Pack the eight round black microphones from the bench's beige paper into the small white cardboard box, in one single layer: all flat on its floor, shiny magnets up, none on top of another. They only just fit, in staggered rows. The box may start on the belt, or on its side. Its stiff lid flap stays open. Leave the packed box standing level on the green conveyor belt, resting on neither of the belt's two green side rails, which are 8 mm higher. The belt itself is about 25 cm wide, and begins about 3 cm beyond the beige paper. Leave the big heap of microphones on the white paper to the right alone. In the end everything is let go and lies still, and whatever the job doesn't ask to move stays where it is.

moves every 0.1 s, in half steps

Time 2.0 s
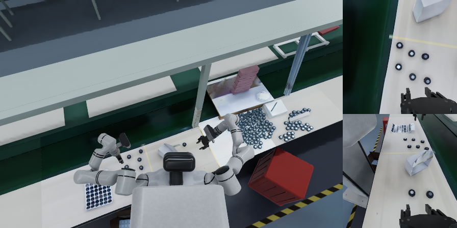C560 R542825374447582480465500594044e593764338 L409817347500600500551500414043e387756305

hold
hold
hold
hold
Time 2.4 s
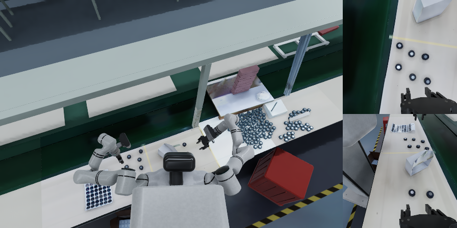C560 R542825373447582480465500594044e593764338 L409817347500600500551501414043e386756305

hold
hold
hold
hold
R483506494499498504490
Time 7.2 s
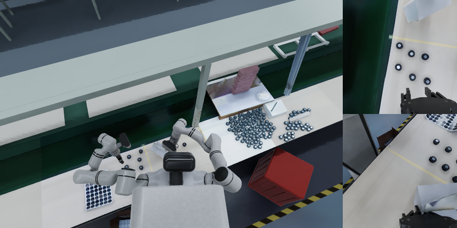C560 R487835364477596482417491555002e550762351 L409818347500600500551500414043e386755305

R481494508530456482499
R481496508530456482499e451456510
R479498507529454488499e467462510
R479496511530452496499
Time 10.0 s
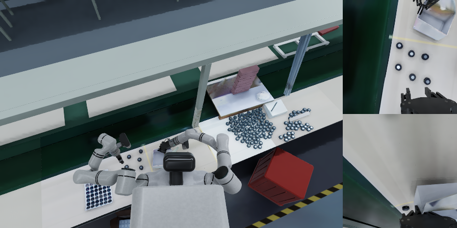C560 R468840371429570492506494400002e567763350 L409818347500600500551500414043e386755305

hold
hold
R500514498
R500526500496500500499
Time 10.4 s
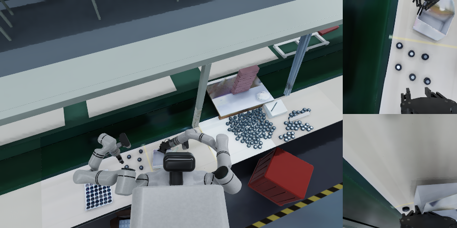C560 R468842372429570491506494400002e566764350 L409818347500600500551500414043e386755305

R500524500
R498516498
R498508496498500500525
R500504498500500500525
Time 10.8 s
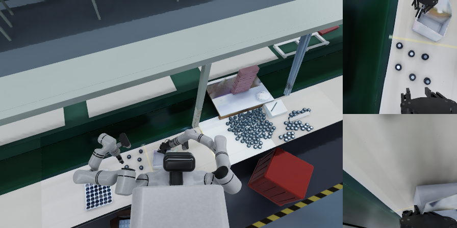C560 R468845372429570490506492400014e564766349 L409818347500600500551500414043e386755305

R502502500500500500519
hold
hold
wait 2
R512480503
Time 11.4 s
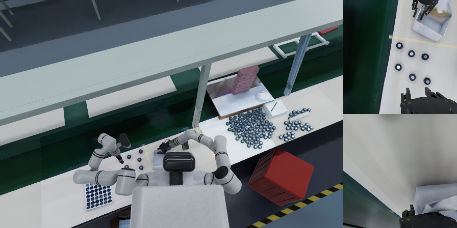C560 R468844371429569490506492401025e565765349 L409818347500600500551500414043e386755305

R527460503
R551440506503500492517
R571430507506498481517
R592434509510496469512
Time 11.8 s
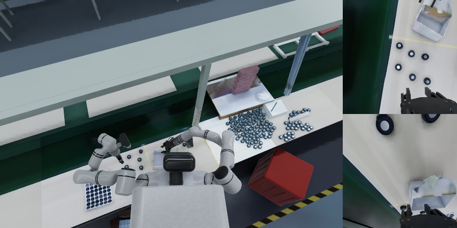C560 R479833370435575490505491401041e575754353 L409818347500600500551500414043e386755305

R609448505511496456500
R623472501514492450500
R627486502514492448500e509420511
R627516499512494446500e495452507
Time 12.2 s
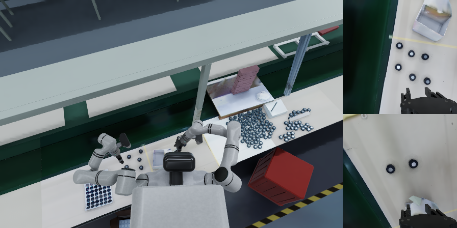C560 R503829369465594494505495400042e578735358 L409818347500600500551500414043e386755305

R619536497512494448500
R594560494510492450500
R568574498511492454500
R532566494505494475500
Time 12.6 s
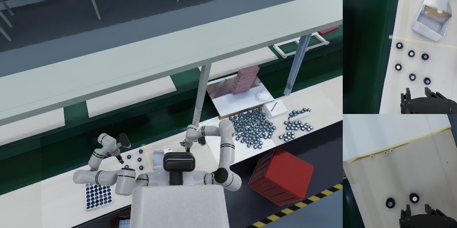C560 R522841369498600499507499400042e570734360 L409818347500600500551500414043e386755305

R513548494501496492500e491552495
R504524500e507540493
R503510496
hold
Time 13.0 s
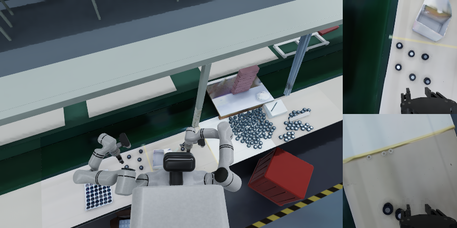C560 R523846368500600499508499400042e569740359 L409818347500600500551500414043e386755305

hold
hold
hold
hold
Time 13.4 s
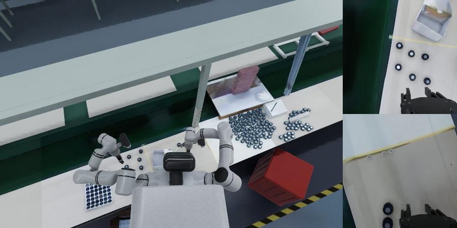C560 R523846368500600499508500400042e569740359 L409818347500600500551500414043e386755305

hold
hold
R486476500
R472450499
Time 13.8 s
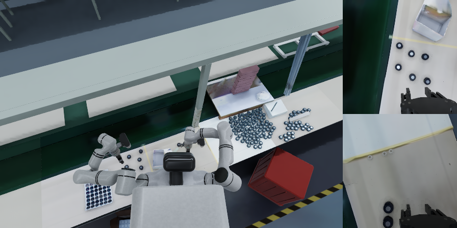C560 R521843368500600499508499400042e567738360 L409818347500600500551500414043e386755305

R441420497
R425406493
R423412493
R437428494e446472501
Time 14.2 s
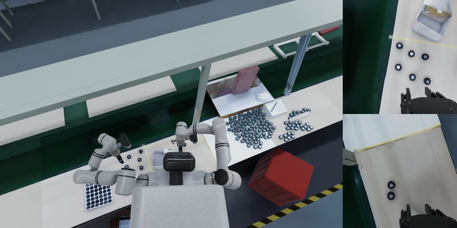C560 R507825367499600500508500400042e558730361 L409818347500600500551500414043e386755305

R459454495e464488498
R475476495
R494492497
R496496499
